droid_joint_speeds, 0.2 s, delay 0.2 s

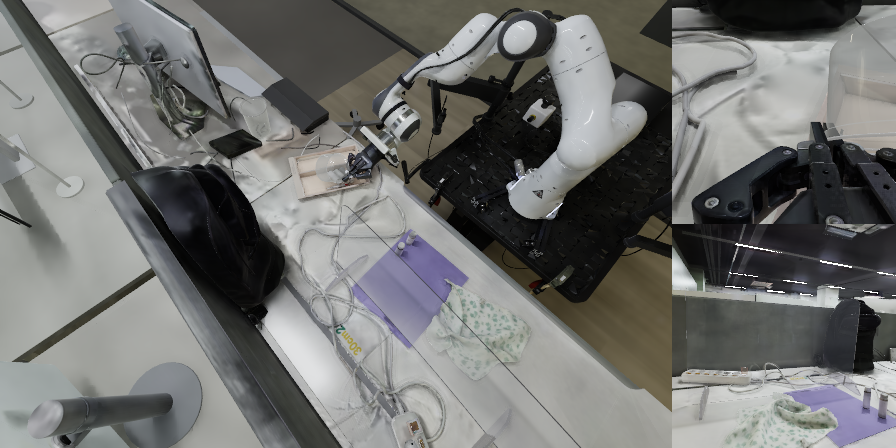R joints -96 56 31 -109 93 139 17, 414 -521 65, 94 -9 -34, -9 -100 -1, 6. Camera 894 -30 1032, -30 -34 -89, -75 66 0

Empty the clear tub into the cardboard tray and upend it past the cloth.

[0.02, -0.55, 0.10, -0.30, -0.14, 0.17, 0.35, 1.00]
